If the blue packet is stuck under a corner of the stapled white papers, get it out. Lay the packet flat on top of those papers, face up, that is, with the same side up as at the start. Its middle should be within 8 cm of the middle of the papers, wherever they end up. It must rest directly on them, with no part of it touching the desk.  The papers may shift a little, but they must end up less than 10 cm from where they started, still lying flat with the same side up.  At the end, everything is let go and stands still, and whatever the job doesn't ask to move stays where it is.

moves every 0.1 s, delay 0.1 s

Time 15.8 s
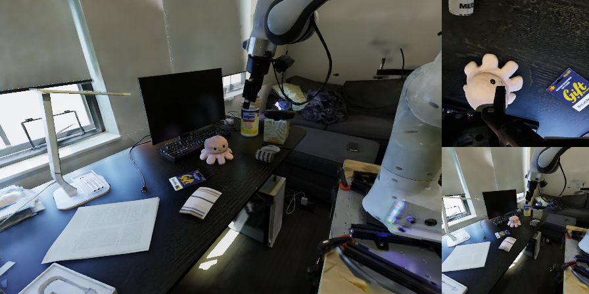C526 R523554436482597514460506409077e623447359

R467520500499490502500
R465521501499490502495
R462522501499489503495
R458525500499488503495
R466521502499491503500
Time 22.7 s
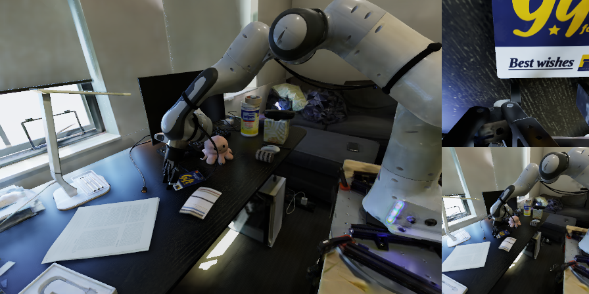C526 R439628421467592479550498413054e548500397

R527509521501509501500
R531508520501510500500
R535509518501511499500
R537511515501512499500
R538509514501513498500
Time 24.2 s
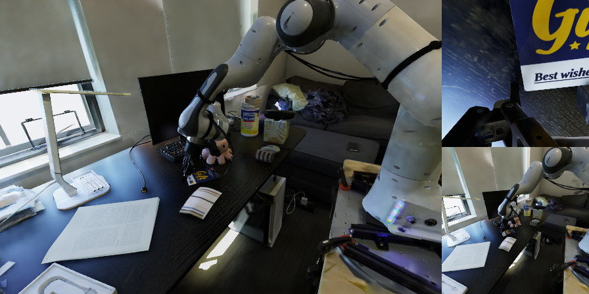C526 R455628438459591492518500402054e556493403

R564511508500519496500
R558512504500516496500
R553514501500515496500
R552515500500515496500
R552514500500515496500
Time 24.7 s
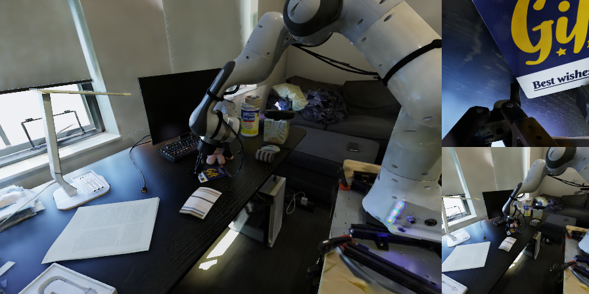C526 R468628442458591500500500400054e560489405

R554513500500515496500
R561514502500518495500e517490510
R567515502500520495500
R571517502500521494500e519491513
R570518501500519494500
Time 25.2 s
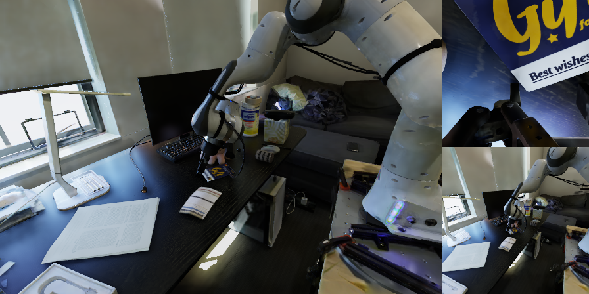C526 R471628443457590503492499400054e561488406

R564520496499514493500
R566517496499516493500e515491508
R573518495499517492500
R572515493498517492500e516487505
R571513492498516492500
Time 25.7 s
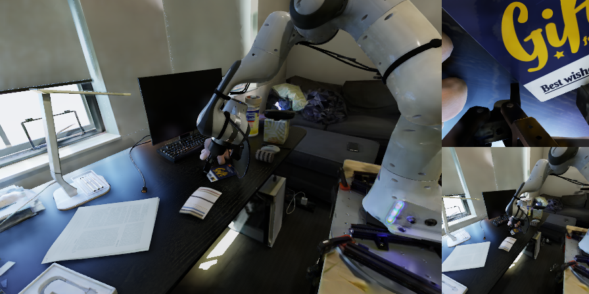C526 R478628445458590508480500402054e565486408

R568510490498514492500e515484500
R574511488498516491500
R570513487497515491500e515487502
R576515485497517491500
R571516485497516491500e514490504
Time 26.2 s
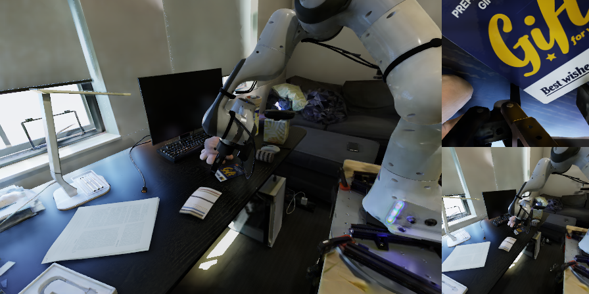C526 R487628445461591512470499405054e568484410

R568518485497515492500
R569515484497515491500e512489501
R569516484498514491500e511490501
R570514483497515491500e510487497
R571515483498514490500
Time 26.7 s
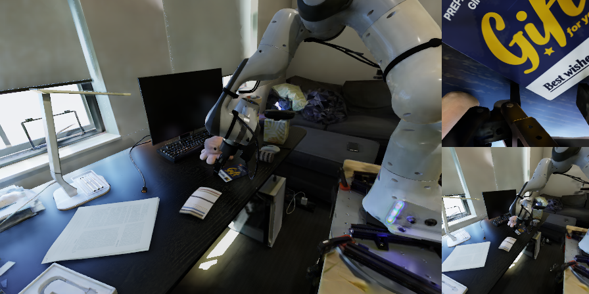C526 R492628444462592513464498407054e570483411

R570513482497514491500e510487496
R569511483498513491500
R576515483498515490500e510487496
R579519482498514489500e509488497
R567516481497512491500
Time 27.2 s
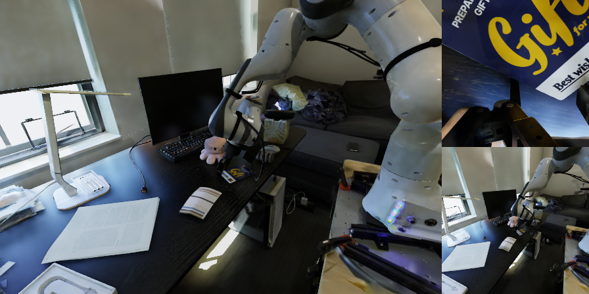C526 R496628443464592515459498409054e571482411

R562514484497512491500e506489495
R566515483498512491500e507490496
R568513483498513490500e506487492
R569514482498512490500
R560516483498509491500
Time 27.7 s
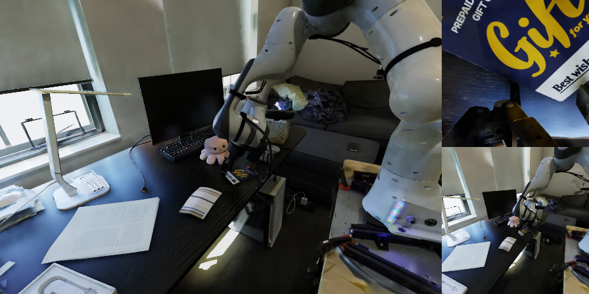C526 R502628442466593516453498412054e573481411

R550516486498508493500
R544515488497508494500
R546515487497509494500e503496498
R545516486497509494500e501497498
R543516486497508494500
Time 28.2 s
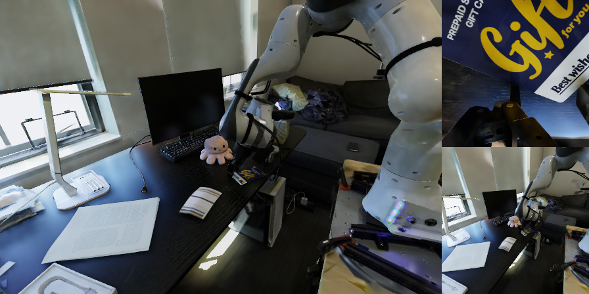C526 R508628440469594517447498415054e574479411

R540516486497506493500
R536515488498505494500
R533513488498504494500
R532512489498504494500
R500500500500500500500
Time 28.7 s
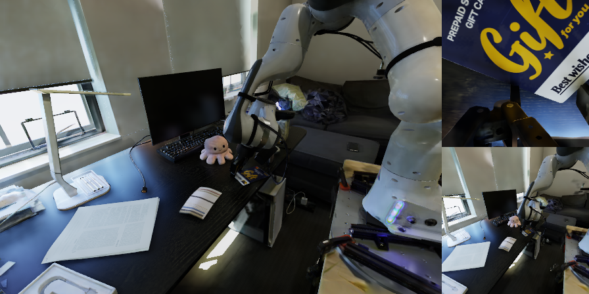C526 R511628439470594518446499416054e575478410

R500500500
hold
R504500501
R505500501
R506500501
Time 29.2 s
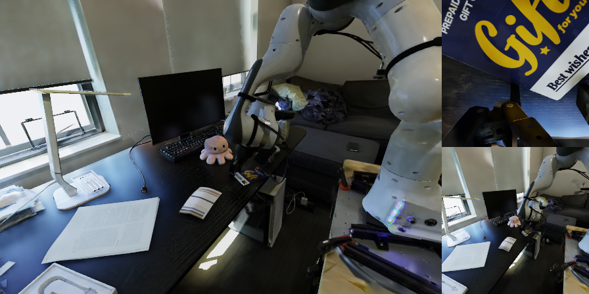C526 R509628439470594517447499415054e574478410

R506500501
R506500501
R506500501
R506500501
R506501501
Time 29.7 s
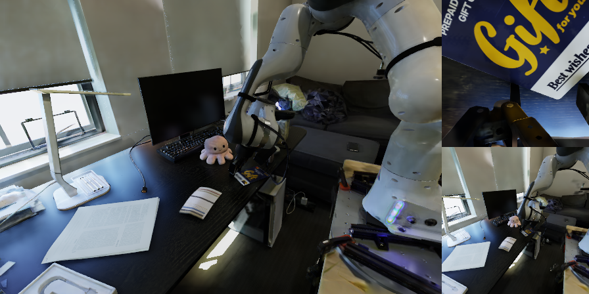C526 R509628439470594518446498416054e574478410

R505500500
R504500498
R503500498
R503500497
R502500497
R507501496500500498500
R511501494499500497500
R516502492499500496500
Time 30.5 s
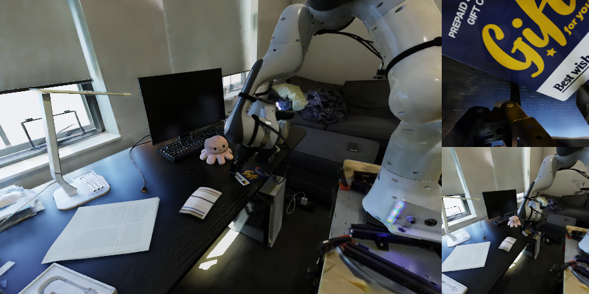C526 R511628440470594518445499416054e575478410

R520503489498500495500
R523500487497501495500
R524502486497500496500
R519503488497500497500
R517505489498500498500e503497500
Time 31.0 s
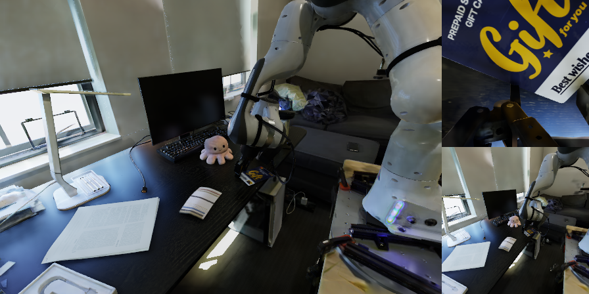C526 R516628439474595518445501417054e574476407

R515504490
R515502489
R516501488e507495500
R516503489e506497501
R514501489e506496500
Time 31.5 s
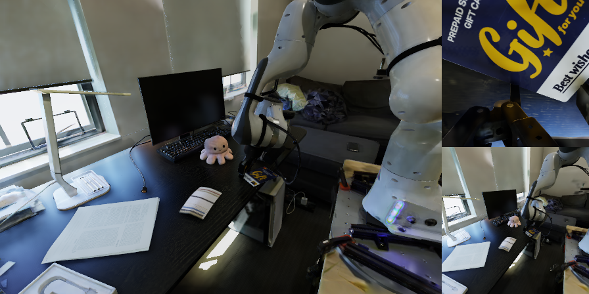C526 R520628437475595517444501417054e576475407

R515500488
R513500490
R509498493
R505498495
R502497496
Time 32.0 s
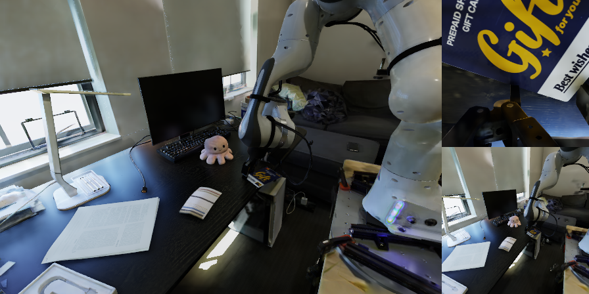C526 R523628435476596517444500417054e577473407

R500500500
R500500500
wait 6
R495491502
R490482504
R493477503496500497493
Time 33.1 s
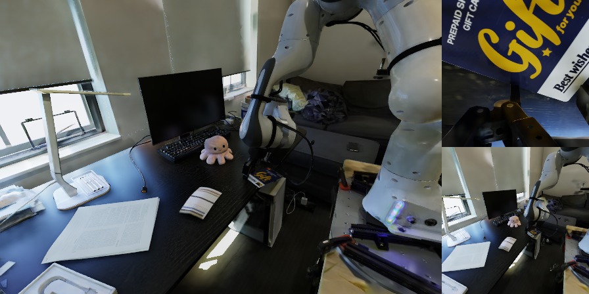C526 R524628435476596516444500417054e577472404

R496472501493500494493
R500469498490500492492
R495469495492500495500
R501469491488502494500
R513475489484503492500
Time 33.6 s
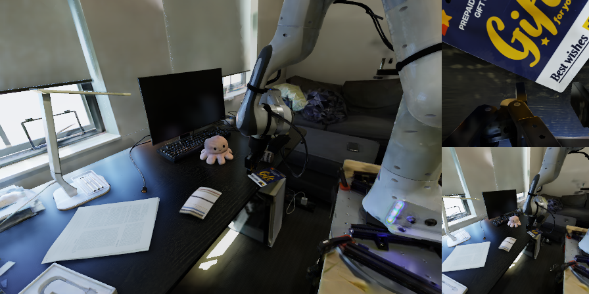C526 R528623436486599507443498418044e574465390

R527478491480504490500
R530479493480505493500
R528480495480506497500
R520484497482508505500
R515487500484509511500
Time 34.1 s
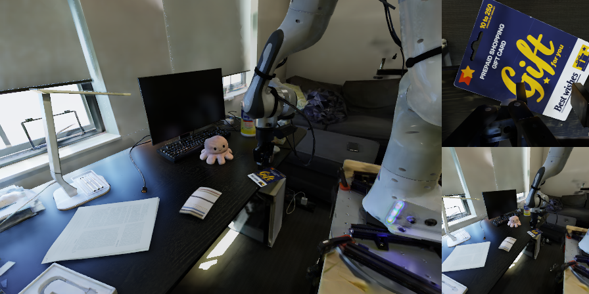C526 R542617432497598481436484425044e580460386

R510490502486509517500
R508491503486509521500
R506491503487509523500
R506491503488510523500
R506492504489510523500
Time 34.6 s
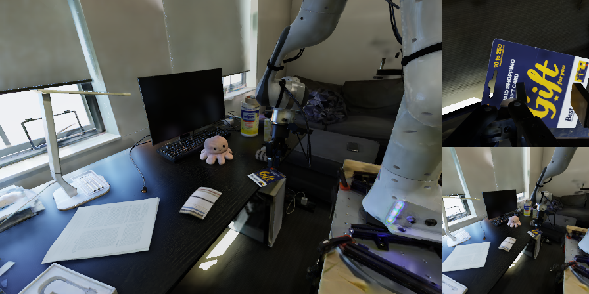C526 R550616433477591466431460439044e586459392

R507494504489510523500
R507497505489510523500
R508500507489510523500
R507505510491508522500
R504508514493505520500
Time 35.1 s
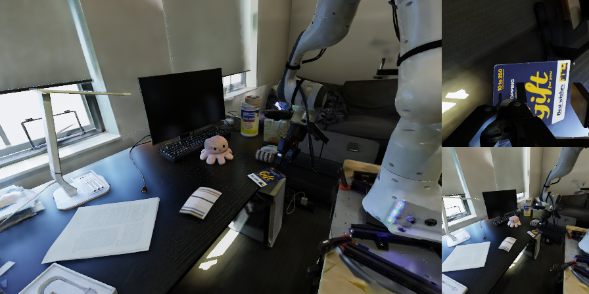C526 R557614431450575457437434459044e593461400

R500510516496503517500
R496511516498501514500
R493511515499501512500
R492510515499500511500
R493509515499500511500
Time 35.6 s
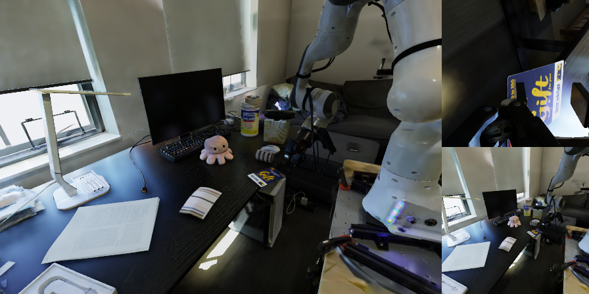C526 R562617431437562453447422469044e595467411

R494509515500500511500
R493508515501500509500
R492506515502500507500
R490504514502500505500
R488502514503500505500
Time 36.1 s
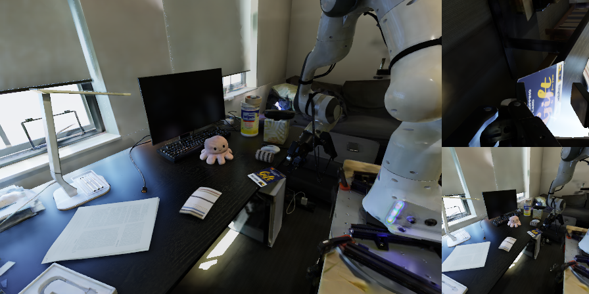C526 R563619431433556451452417472044e596472416

R488500513503500504500
R488500513503500504500
R490501511503500503500
R494501507
R498502503
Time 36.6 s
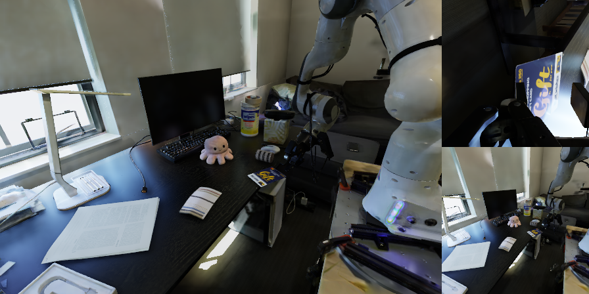C526 R560619435431555452455416469044e595473417

hold
hold
hold
hold
hold
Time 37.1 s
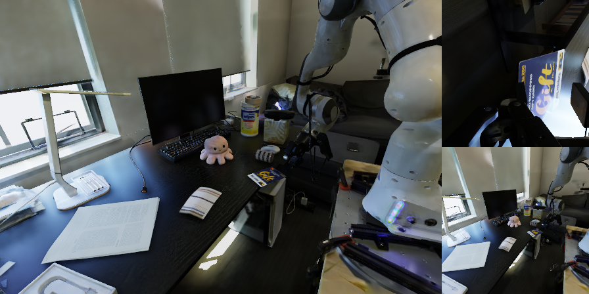C526 R560620435431554453455416469044e596474418

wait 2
R501503502498500502500
R503507504497500505500
R505514508495500508500
R508522511493500510500
R505524508492500510500
R502524504492499509500
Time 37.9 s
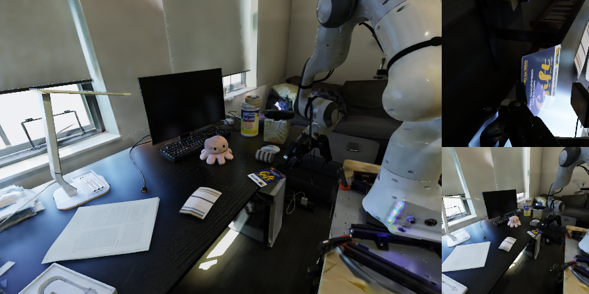C526 R561621437426547451461412473044e597479423

R493520497494498508500
R486514492495497507500
R481509489496497506500
R478506489496498505500
R481504490497499504500
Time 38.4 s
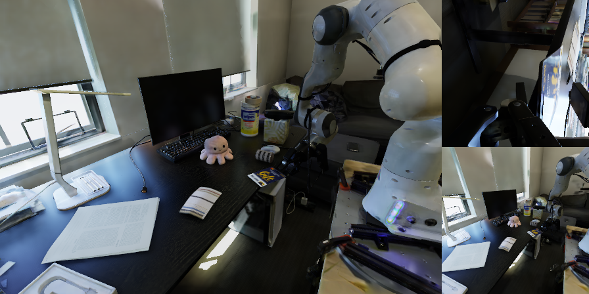C526 R556626434422535447472406480044e598490431

R484504491497500504500
R491503494498500502500
R497503497
R500503500499500501460
R502502501499500500460
